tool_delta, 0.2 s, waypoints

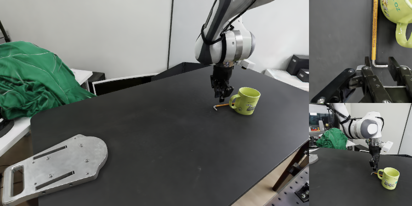R 306 427 682, 15 99 5, 27 0 -96, 33. Camera 479, 2 56 83, 100 -3 0

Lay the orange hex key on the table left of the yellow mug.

R501495510499499501499
